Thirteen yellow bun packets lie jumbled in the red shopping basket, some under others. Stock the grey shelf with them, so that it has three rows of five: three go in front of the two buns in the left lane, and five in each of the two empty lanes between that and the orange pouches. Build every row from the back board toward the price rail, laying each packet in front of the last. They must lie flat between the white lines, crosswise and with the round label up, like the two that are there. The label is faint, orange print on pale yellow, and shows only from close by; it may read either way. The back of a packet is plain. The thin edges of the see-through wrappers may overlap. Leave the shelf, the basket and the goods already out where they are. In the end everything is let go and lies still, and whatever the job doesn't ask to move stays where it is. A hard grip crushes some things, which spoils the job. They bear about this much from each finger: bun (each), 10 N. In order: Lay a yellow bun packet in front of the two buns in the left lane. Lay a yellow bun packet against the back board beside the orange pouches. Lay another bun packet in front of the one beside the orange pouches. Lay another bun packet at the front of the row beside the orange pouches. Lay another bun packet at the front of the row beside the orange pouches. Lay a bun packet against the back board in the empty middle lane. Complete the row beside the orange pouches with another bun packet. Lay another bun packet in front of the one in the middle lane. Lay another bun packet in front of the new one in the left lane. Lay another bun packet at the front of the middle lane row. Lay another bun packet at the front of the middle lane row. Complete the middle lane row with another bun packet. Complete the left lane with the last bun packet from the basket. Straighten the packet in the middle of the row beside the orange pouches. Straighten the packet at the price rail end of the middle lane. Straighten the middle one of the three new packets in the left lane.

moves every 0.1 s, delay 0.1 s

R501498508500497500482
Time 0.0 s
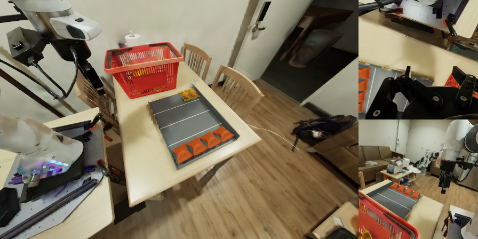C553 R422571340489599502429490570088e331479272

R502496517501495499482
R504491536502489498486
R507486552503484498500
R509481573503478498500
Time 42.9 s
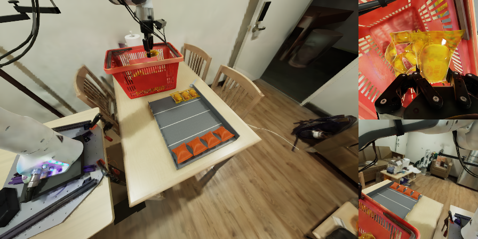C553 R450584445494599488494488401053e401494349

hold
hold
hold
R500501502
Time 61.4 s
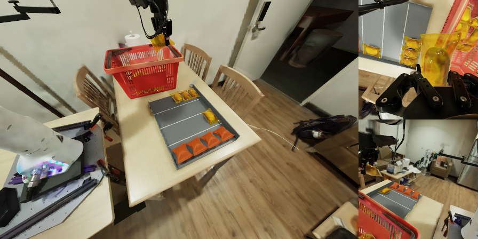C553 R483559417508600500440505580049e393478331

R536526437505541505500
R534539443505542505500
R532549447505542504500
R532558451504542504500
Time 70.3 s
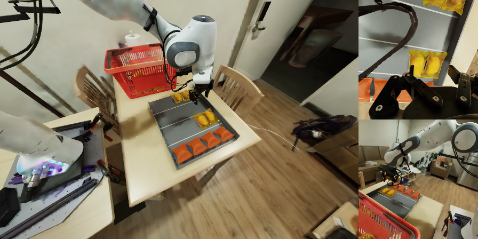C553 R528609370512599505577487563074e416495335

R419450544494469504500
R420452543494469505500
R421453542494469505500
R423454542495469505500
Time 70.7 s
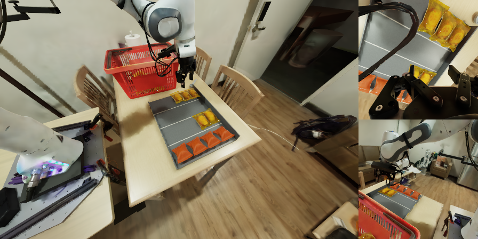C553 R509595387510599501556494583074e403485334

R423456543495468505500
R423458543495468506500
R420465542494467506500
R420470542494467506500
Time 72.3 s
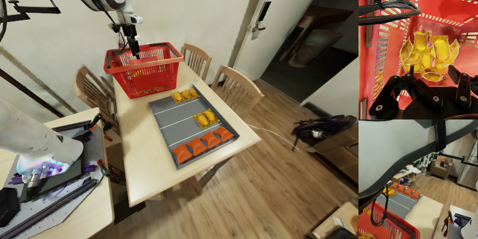C553 R425592450499599487440510579074e385488350

R493532537497482505500
R497516523498489504500
R500503511499493503500
R500496505499495503500
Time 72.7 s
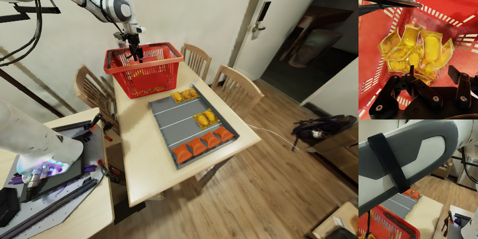C553 R423603461498599485429509570074e388501361

R499495502499496503500
R498497500499496502500
R498500500499497502500
R498502500
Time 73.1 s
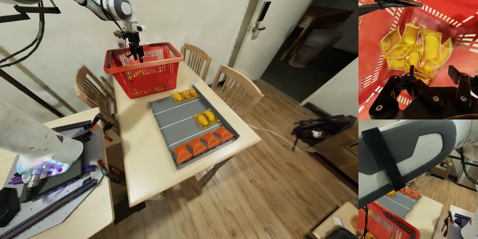C553 R423601462497599484427509568074e388502362

R498503500
R499502501
hold
hold
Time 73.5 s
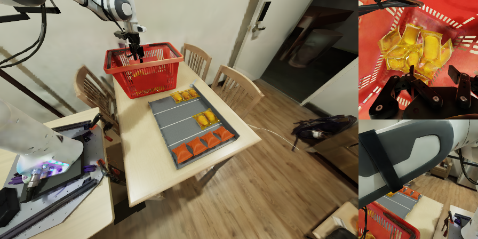C553 R423602462497599483426509566074e388503362

hold
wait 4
R497508499502502498507
R496516500504504496507
R493533501507506493495
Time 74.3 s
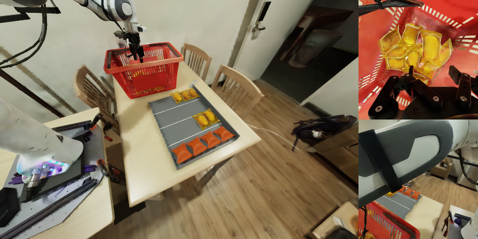C553 R423603462497599484426508567079e388503362

R491547499509508490491
R492548495508507490494
R496543491505505491500
R502531490503503493500
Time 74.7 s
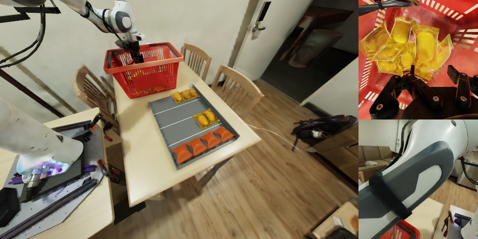C553 R420615464500600491430507571072e387503363

R506523491502502495500
R508519493501502495500
R508519495501502495500
R506514496501501495500
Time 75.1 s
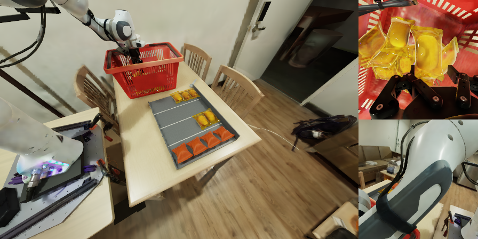C553 R419623462502600492431507572072e387504363

R505510497501501496500
R505505498501501496480
R505501498501501496480
R505500499501501496484
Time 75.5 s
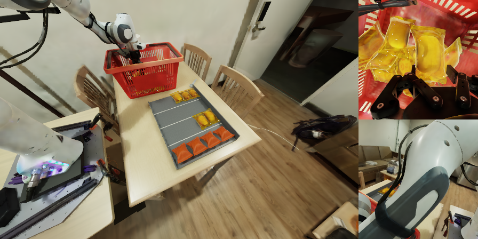C553 R420625462502600492431507572063e387505364

R505499499501501496494
R504493498501501496500
R504486498501501496500
R504469497501500496500
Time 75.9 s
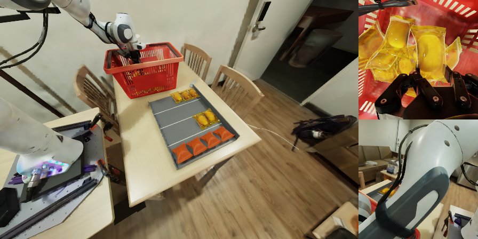C553 R420625462502600492431507572052e387504364

R503452495501499496500
R506433485499494497500
R508420473497490497500
R510412462496485498500
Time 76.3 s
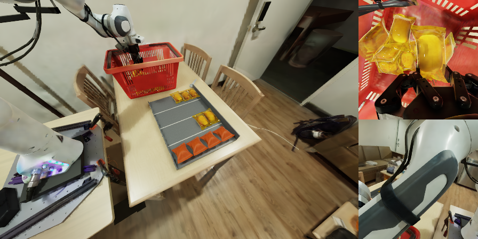C553 R421614463504600494430507571052e386500361

R512410455496483499500
R509436460497487499500
R505463469498491499500
R500488478498495499500
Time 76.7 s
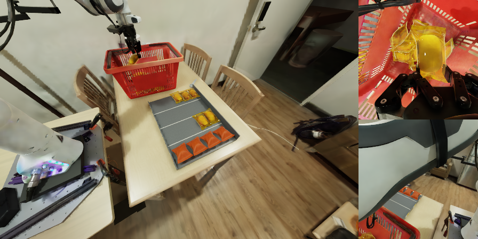C553 R425589457506600493422509562052e384489351

R498502485498496499500
R498505489498497499500
R499502491
R499499494
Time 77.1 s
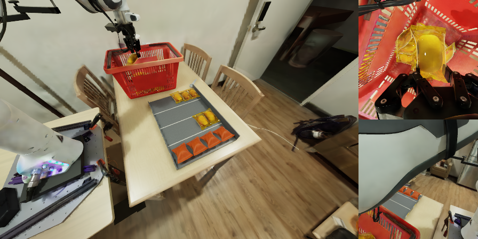C553 R425589453506599491420510560052e383486349

R499496497
R499495499
R500496500
hold
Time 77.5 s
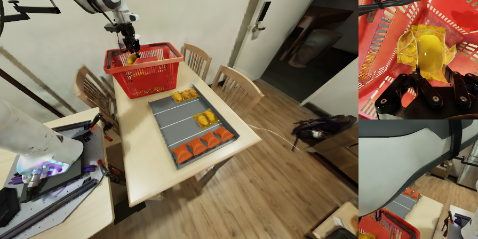C553 R424588452507599491420511558052e383486348

hold
R501502501
R501502501
R501502501
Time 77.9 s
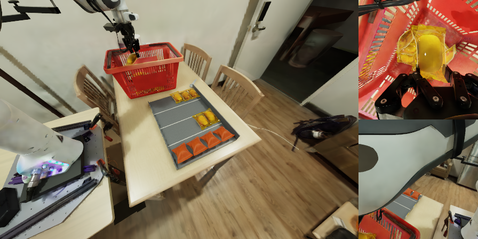C553 R424588452507599491420511558052e383485347

R501501501
R501501501
R501501501
R501501501
R501501502
R502494499501499501500
R503486496502497502500
R505470490504494504500
R505455484506491505500
R512444470508487507500
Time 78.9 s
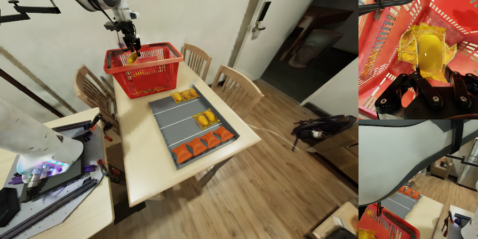C553 R427585451507600493417510555052e383484345

R519438458509484509500
R534449446509482509500
R545461438509481508500
R552480436508481507500
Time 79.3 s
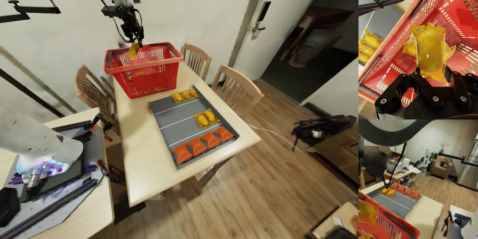C553 R437568442503600503409501542052e383477334

R555493438509481506500
R556506442511481505500
R555514445514481505500
R553523446517481506500
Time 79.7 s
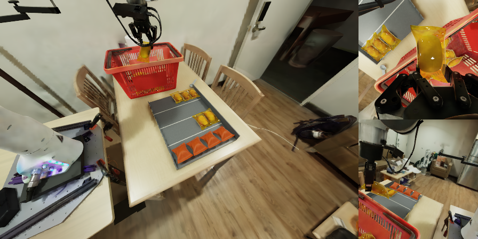C553 R457566423497599511403494523052e386473324

R551528447520482506500
R549535449523482505500
R548541451525483505500
R548546454527483504500
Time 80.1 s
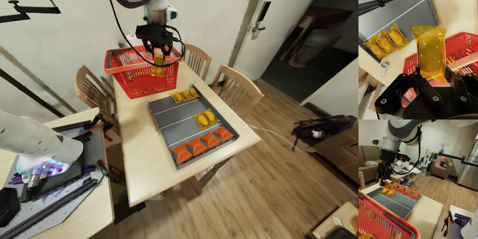C553 R473575405487595527401486503052e391473319

R549550457527484503500
R551551459528485502500
R551550460528485502500
R554547462530485501500
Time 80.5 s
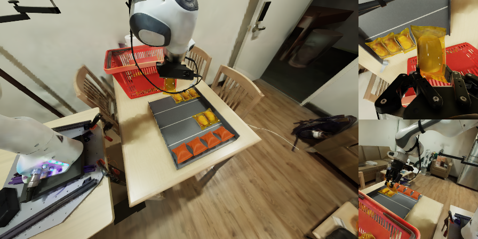C553 R485588390480587545402485486052e400477318

R559545463531485500500
R560546466531486499500
R560548468530487498500
R549550483525490498500
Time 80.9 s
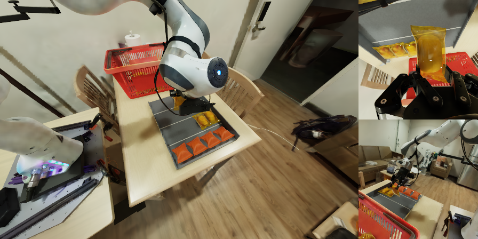C553 R498602373471572563406490469052e419488314

R538551496520493499500
R525542510513495499500
R516532518509496499500
R511520520506497499500
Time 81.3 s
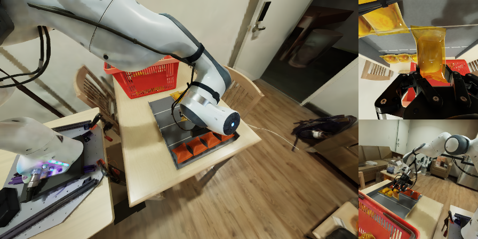C553 R508621364467560573408498460052e436507309

R510512518505499500500
R509505513504500500500
R509503510504500499500
R508502509504500499500
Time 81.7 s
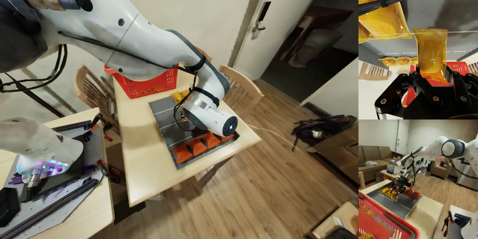C553 R509625367465558574409498459052e438512309

R508502508504500499500
R509502505504500499500
R511503502503500499500
R513503497
R514504492
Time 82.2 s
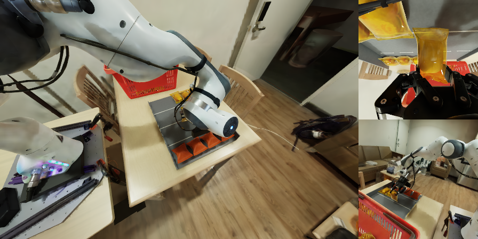C553 R509625367465557574409499458052e439513309

R516505487501501498500
R516507483499500498500
R516510480497500498500
R516514477495499497500
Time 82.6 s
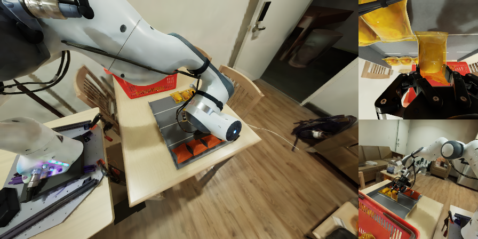C553 R512624363467557575409500459052e439514307

R514518477493499496500
R513521476491498496500
R513525478489498495500
R514528479487499494500
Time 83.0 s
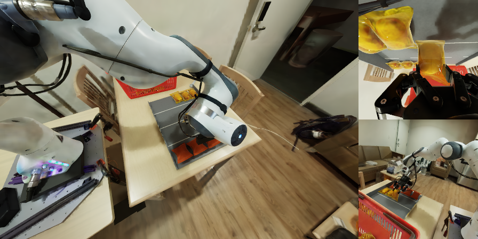C553 R515626357468561572408500460052e440515306

R510524486490499495500
R506519495493499497500
R504514500495498498500
R503513502496498499500
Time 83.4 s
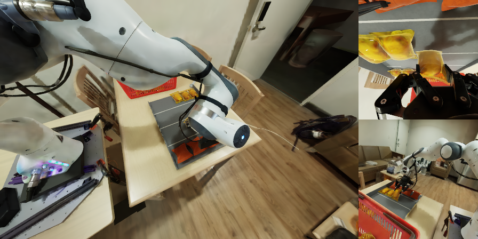C553 R517630352470567568408500460052e440515306

R503512503496498499500
R502512503496499499500
R501510504497499499500
R500507505
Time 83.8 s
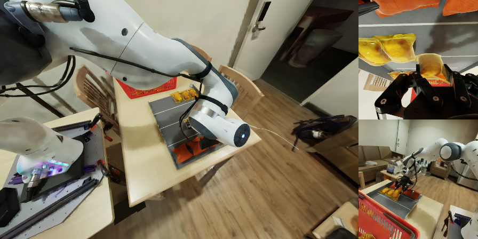C553 R518632352471569566409501459052e440516307

R499503503
hold
R500496496
R500495496
